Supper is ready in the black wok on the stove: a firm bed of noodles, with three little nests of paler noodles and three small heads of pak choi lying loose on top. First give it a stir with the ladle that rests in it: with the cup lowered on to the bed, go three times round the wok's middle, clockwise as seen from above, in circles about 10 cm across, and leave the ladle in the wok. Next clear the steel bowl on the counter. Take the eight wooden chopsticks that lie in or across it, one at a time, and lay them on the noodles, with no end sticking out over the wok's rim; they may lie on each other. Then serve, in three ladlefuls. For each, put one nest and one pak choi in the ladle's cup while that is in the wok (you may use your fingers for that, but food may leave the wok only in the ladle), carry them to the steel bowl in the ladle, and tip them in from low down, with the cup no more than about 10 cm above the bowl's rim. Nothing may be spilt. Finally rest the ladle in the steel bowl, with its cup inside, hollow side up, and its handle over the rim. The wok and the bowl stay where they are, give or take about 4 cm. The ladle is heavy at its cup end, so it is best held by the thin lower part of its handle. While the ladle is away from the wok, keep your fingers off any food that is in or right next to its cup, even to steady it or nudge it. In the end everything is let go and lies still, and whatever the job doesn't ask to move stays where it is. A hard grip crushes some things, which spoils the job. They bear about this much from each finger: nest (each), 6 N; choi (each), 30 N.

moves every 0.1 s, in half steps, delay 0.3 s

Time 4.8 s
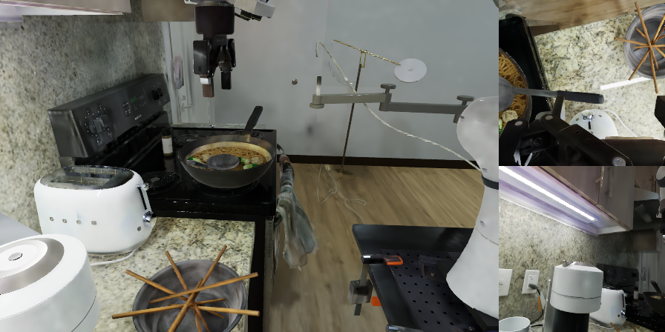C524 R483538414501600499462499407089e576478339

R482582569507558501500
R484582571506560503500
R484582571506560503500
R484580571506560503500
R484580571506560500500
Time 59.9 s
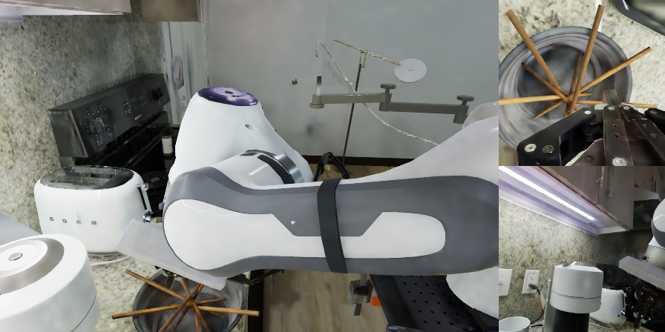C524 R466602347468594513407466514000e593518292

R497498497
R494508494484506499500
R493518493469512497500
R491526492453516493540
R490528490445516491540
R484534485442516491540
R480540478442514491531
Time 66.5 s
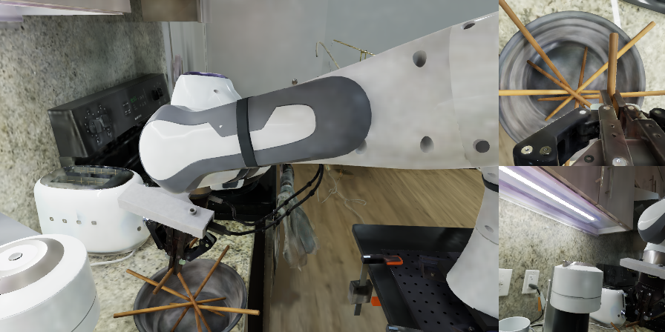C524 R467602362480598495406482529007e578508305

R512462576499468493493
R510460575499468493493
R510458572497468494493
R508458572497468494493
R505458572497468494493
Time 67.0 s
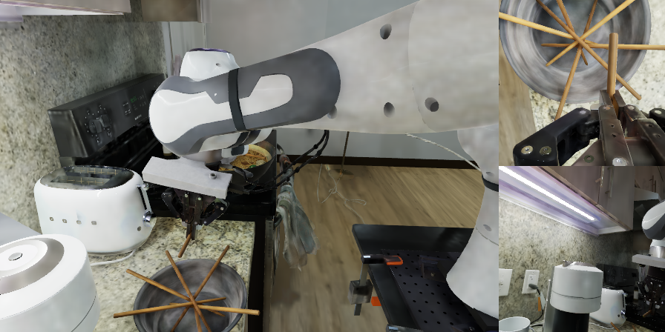C524 R472597378485599498402486516007e575505308

R502458572497468494493
R499462575497468494493
R496466578497468494493
R496468578497468494493
R495472582499466493493
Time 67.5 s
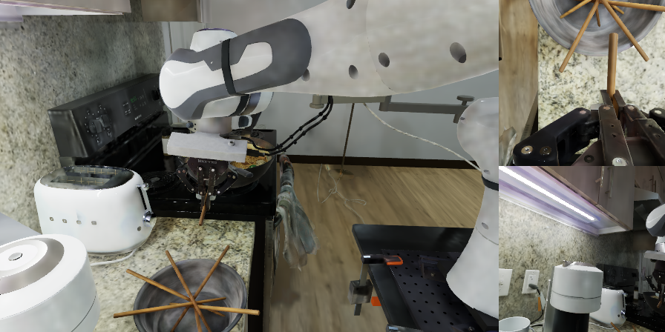C524 R477590396490600498400490499007e569501317

R495476582499466493493
R494480581499468493493
R492484582497468494493
R492486582497468494493
R492488582497466494493
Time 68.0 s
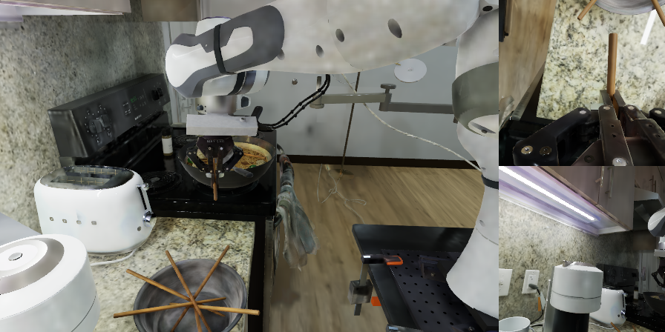C524 R480586414495600499402495483007e563499326

R492488582496466493493
R489488582496466493493
R489488582496468493493
R489490582496468493493
R491490584496468493493
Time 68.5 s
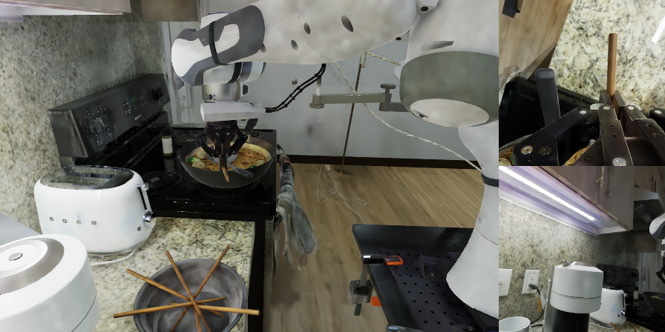C524 R483584432499600500405499468007e557499338

R491492584496466493493
R492494585494466492493
R495498585494466492493
R495500585494468492493
R498506585494468492493
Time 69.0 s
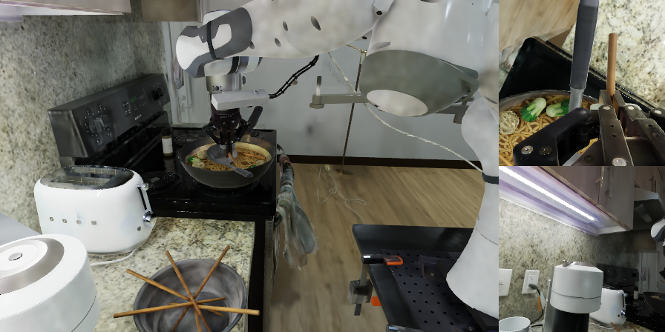C524 R486581450503600501412503453007e552500351

R501514585494468492493
R502520586494468489493
R505526586496466487493
R506532588496466487493
R509540588496466487493
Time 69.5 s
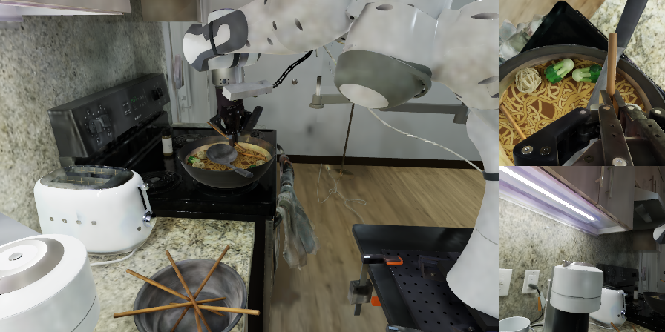C524 R489580467506600500420505440007e549502366

R512544588497468486493
R513546589496468484493
R512548588496468484493
R512552588496468484493
R512556588494466486493
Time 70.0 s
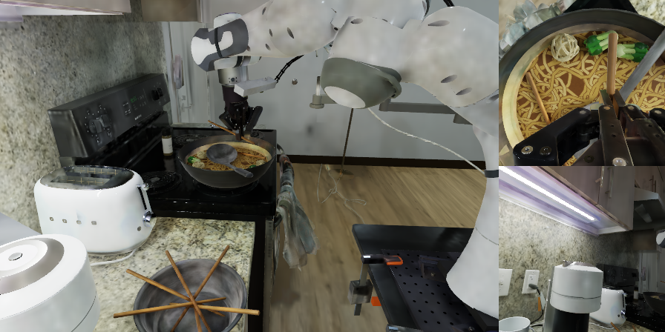C524 R494582484510600501431508428007e549506381

R513558586493468485493
R510570575493470485493
R508578561493474487493
R502578541494478489493
R496580518494482489493
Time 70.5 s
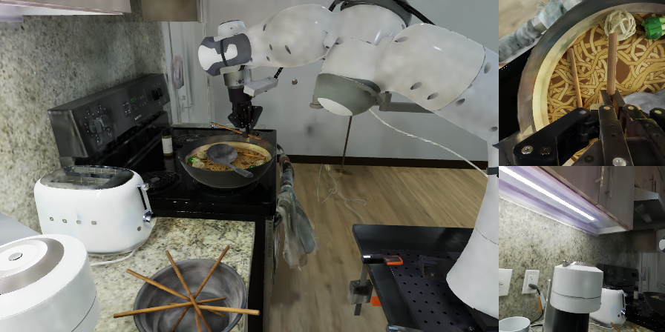C524 R499586502514599502443510419007e550513395

R490578501494486492493
R487574493494488492493
R489570492494490494493
R490566496496492496493
R491562497494492497493
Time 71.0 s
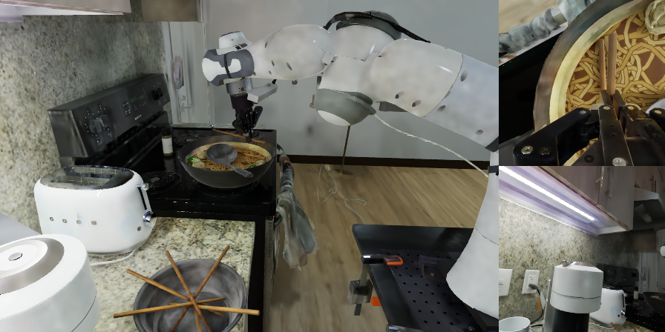C524 R500594507517598503448512415007e552520404

R490560499496492499493
R490562499496492499493
R490562499496492499493
R489556497494492500493
R489552497494494500493
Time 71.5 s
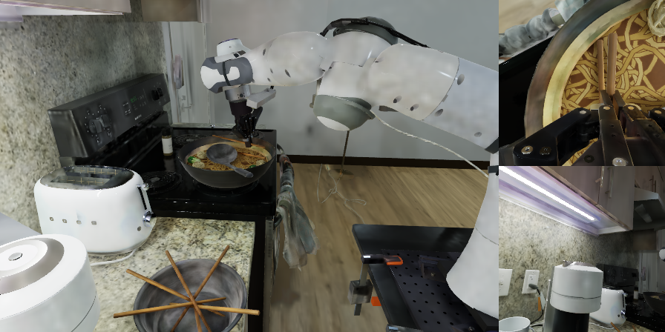C524 R500598507519598503449512415007e551522404

R489546497494494500493
R489544497494494500493
R487544496494494500493
R489544494494494500493
R490540496496494499493
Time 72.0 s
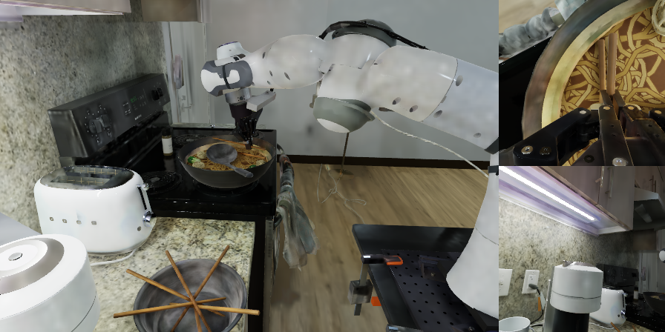C524 R500600508519598503449512415007e551524405

R494528497
R496512499
hold
hold
R504498496
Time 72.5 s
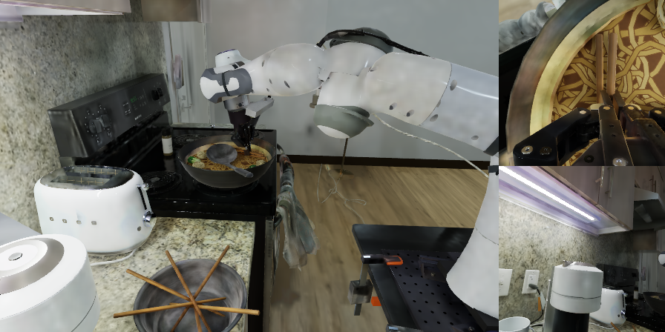C524 R499605507520598502451511413007e552527406

R504498496
R504498496
R504498496
R503498497
R503498497
R503498497
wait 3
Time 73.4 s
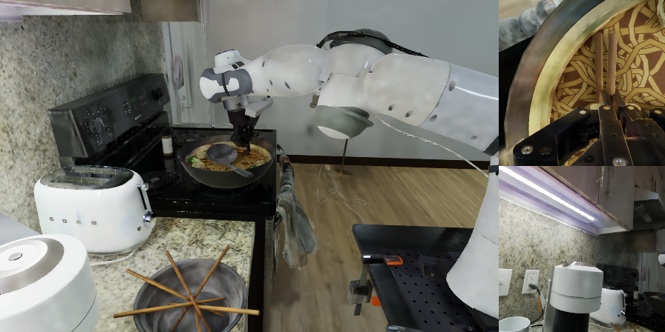C524 R499605507520598501452511413007e552527407

hold
R501498499500500500515
R501498499500500500515
R501498499500500500515
R500498500501500501505
hold
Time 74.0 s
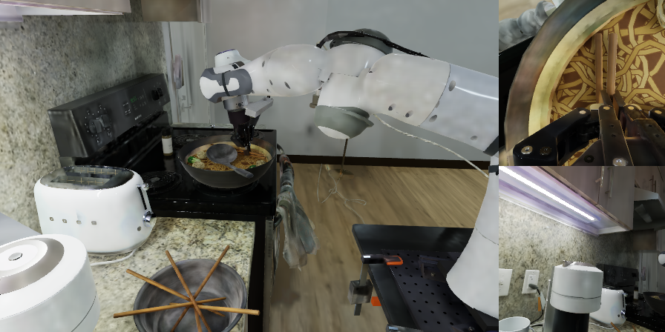C524 R499605507520598501452511413017e552527407

hold
hold
hold
R497498503
R497498503
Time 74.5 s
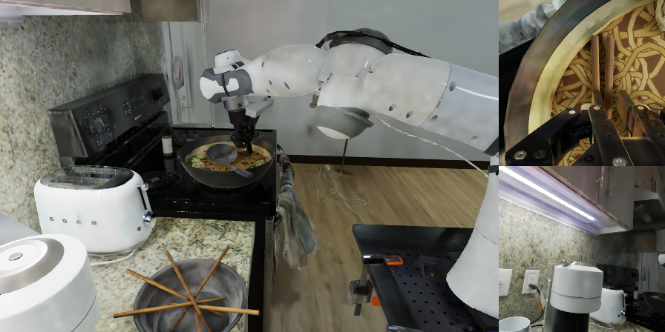C524 R499605507520598501452511413022e552527406

hold
R486456486500502503500
R476414470
R466404447501506504500
R465412427501510504500
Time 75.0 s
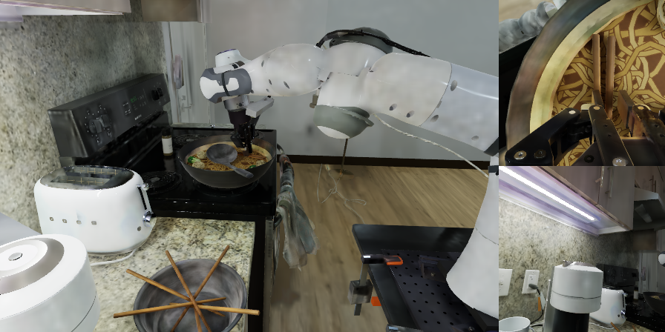C524 R499604507519598502452511413022e551525404

R477444429501510501500
R480470421501512501500
R482486418501514501500
R478488417504514501500
R472486414506514506500
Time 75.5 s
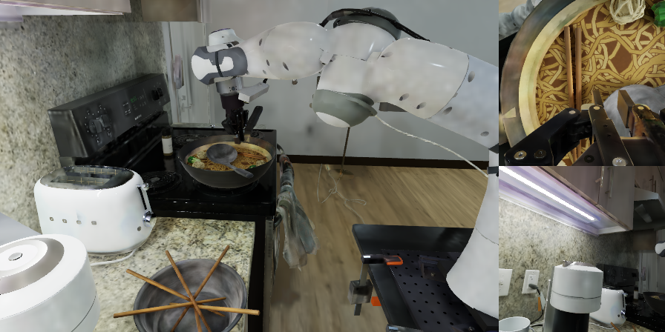C524 R491590498515599503451510414022e549518397

R470482411507514507500
R470480411506516508500
R471482413506516508500
R471486413506516508500
R472488414506516508500
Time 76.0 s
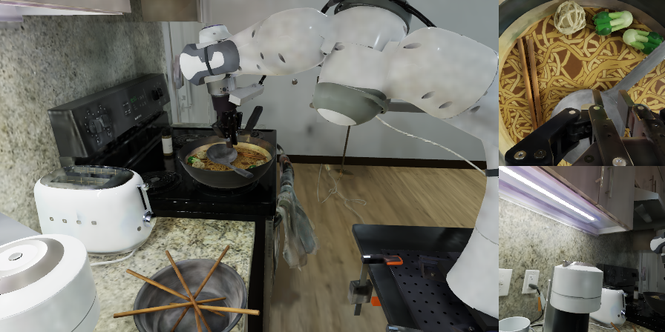C524 R485588482513599505446511416022e546513381

R474492413507516510500
R474494413507514510500
R475496411506514511500
R475498411506514511500
R477498413506514511500
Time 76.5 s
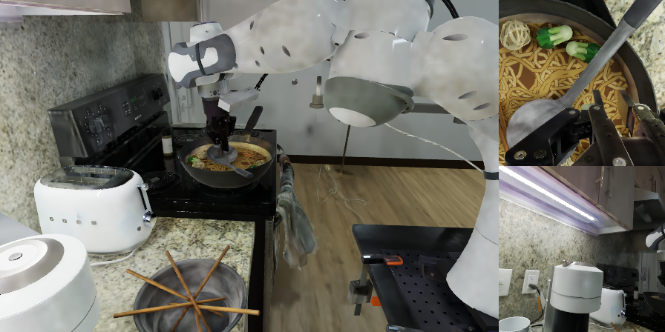C524 R479587463509599507440511421022e546508363

R475498414506514511500
R474496413506514511522
R472496414506516511522
R471494415506514511519
R470496414506514511509
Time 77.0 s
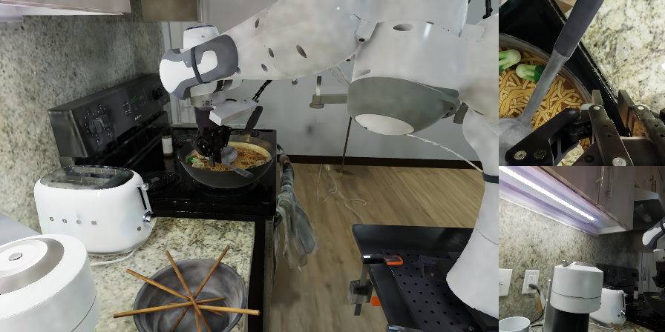C524 R475590445504599510435510424025e550506348

R468496415506514511500
R467496417506514511500
R465500418506514511500
R464504420506514511500
R463508424506514511500
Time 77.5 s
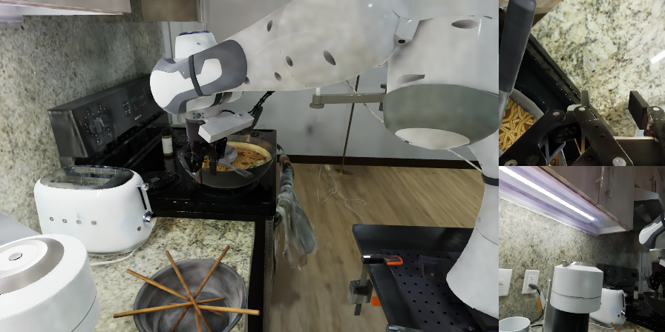C524 R471592427499599512430508429044e554505335

R461514425509514511500
R458522428509514511500
R456528428510512510500
R454530430510512510500
R454532430510512510500
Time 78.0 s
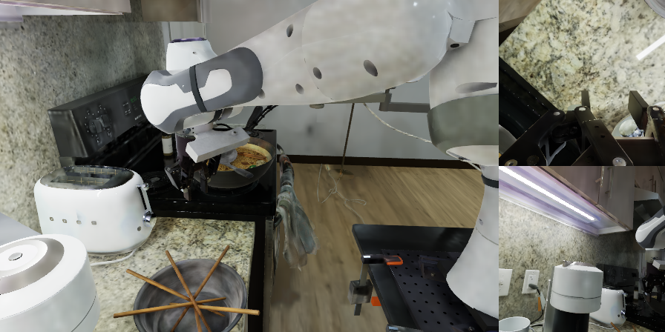C524 R467595409494599512426504433044e560506324

R453530431510514510500
R453534431509514511500
R451538433509512511500
R454548447509510508500
R457552461509510508500
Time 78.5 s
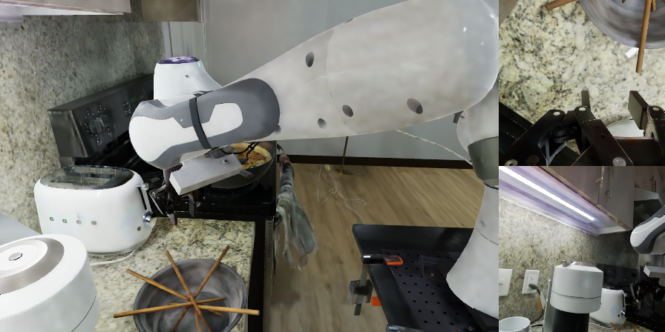C524 R462601395491598515422502437044e563510317

R460540481507508507500
R463538497506506506500
R463536506504504504500
R463534509
R463534509
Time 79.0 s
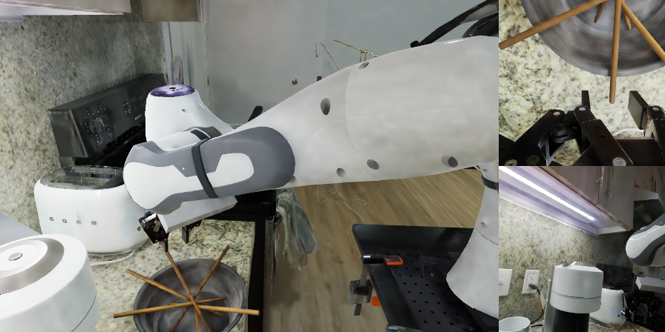C524 R460610384488598517419500441044e565515312

R462530507
R462526507
R460522506
R460522506
R462522507
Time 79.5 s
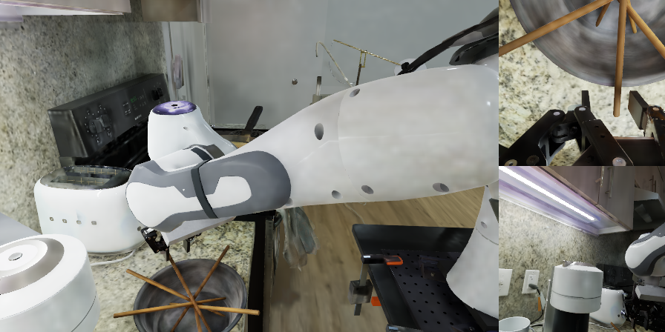C524 R459617385487598518419500442044e564519312

R462518507
R463514506
R463508506
R465506505
R465504505
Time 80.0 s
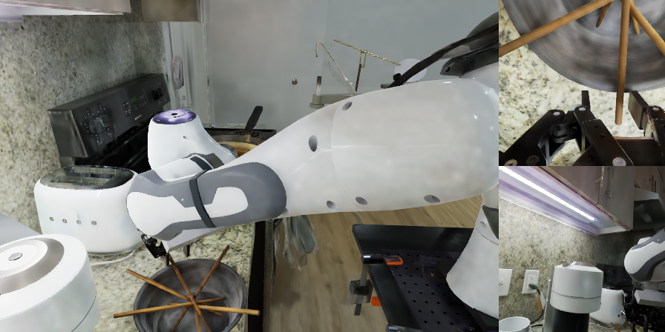C524 R459620385487597518419500442044e563521312

R469504503
R475504500
R486502497
R493500496
R500498494
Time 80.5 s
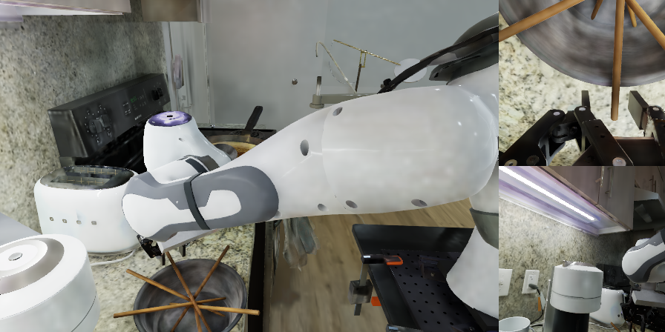C524 R455620386486597519418500442044e562522313

R503498497
R506498497
R506498497
R506498497
R507498499
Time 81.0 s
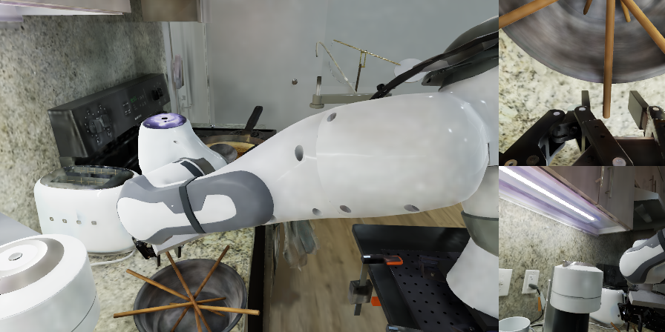C524 R454621386486597519419500442044e561523314

R506498497
R506498497
R506498497
R506498500
R506498500
R506498500
R503496500
R501496499
R500496500
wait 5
R500500497500500500460
R500500497500500500460
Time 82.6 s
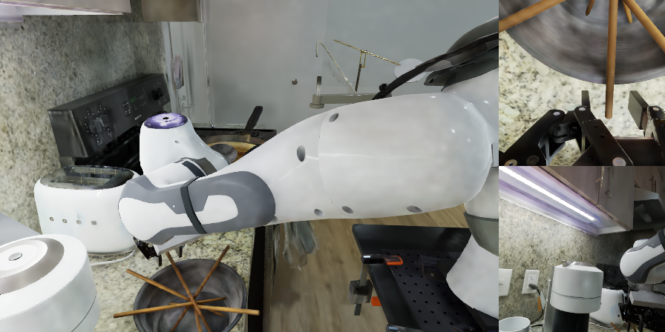C524 R455621386486597520418500442044e561523313

R500500497500500500460
R501500499500500500469
R500500500500500500480
R500500500500500500490
R500500500500500500493
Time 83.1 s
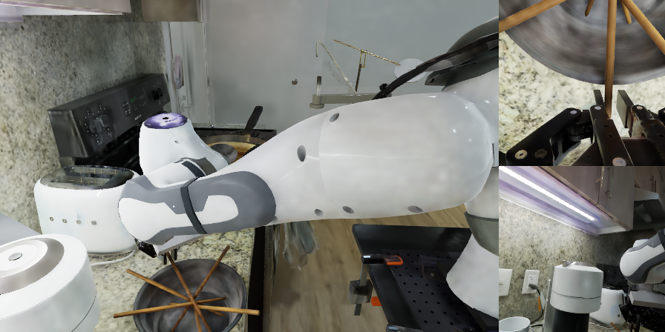C524 R454621386486597520419500442010e561523313

R500500500500500500493
R500500500500500500493
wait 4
R500454500490500493493
R501408499483500486493
R501392501472500478493
R499392504460502472493
R503408528463516475493
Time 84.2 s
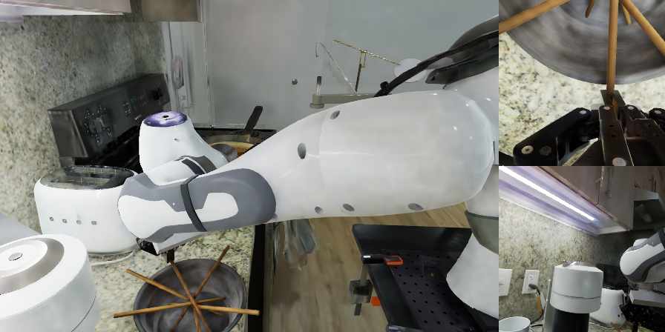C524 R455619386487598518418500442007e561522315

R508422555469528478493
R516438572484538485493
R523450576496544487493
R526460573506546489493
R529464570510548490493
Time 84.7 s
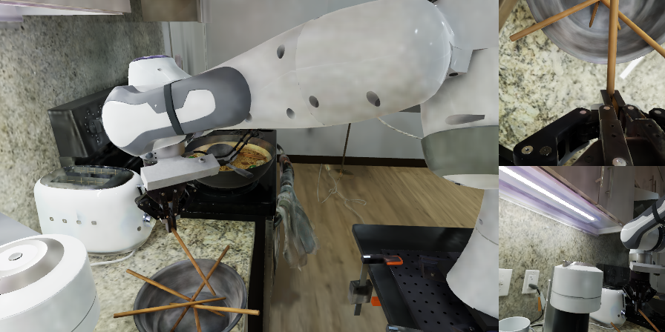C524 R458599392501600496412499452007e556510327

R530464572511548491493
R535464576510550493493
R537464582510550493493
R540464585510550493493
R540462585510550493493
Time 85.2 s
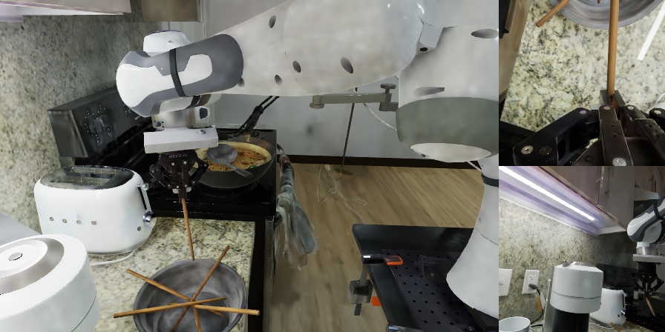C524 R463591406502600498402501480007e554507333

R539462583510552493493
R537462582510552493493
R536462580510550493493
R536460580510550493493
R535460582510550493493
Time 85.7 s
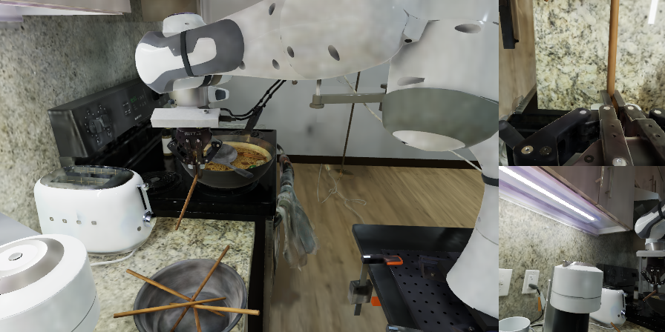C524 R470583422502600501401502512007e553505337

R533460583511550494493
R532460582511550494493
R529460582511550494493
R528458580511550494493
R526460582511550494493
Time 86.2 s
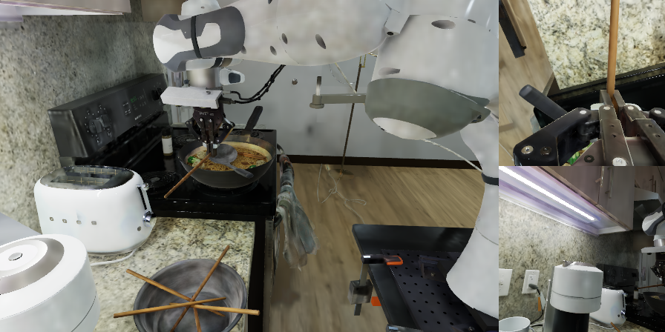C524 R477576435502600503408501540007e552504341

R526460582511550494493
R526466585510550493493
R528470586510550493493
R530478589511550491493
R532484590513550493493
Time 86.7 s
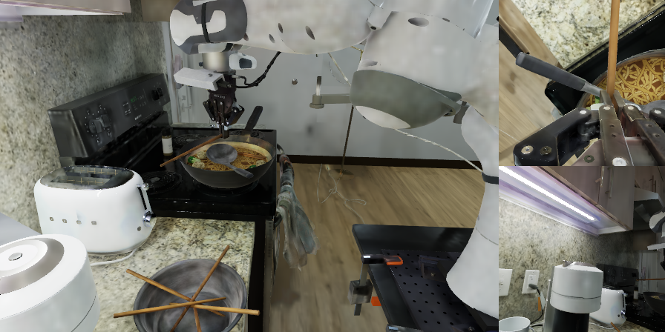C524 R484568451501600506425497567007e551503348

R532490590513550493493
R532494590513550493493
R529496590513548493493
R528496592511548494493
R525498592513550496493
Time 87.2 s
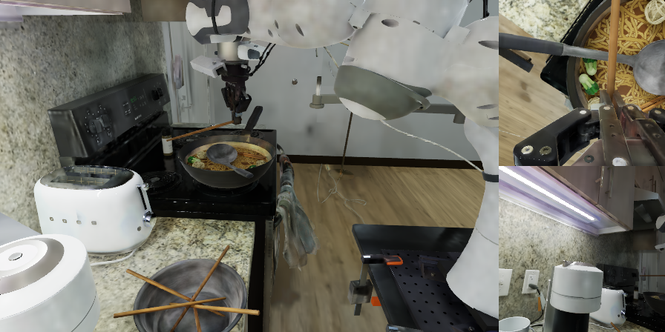C524 R493564469501600509453493588007e549504358

R525500592511550497493
R520516588513552498493
R519530583511554500493
R516556572513554498493
R513574564513552498493
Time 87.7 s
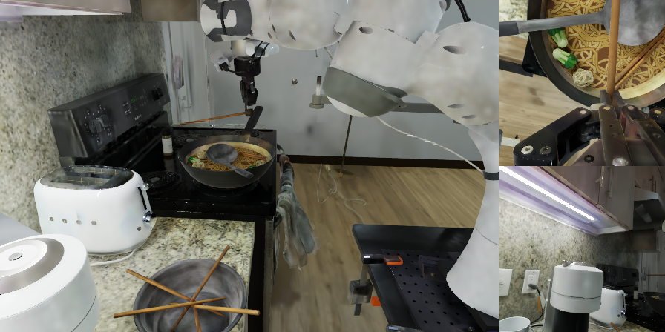C524 R501562485503599512484489598007e547506367

R510592555514550500493
R509602548514550500493
R513606547514548500493
R515604545513548501493
R513604541513542501493
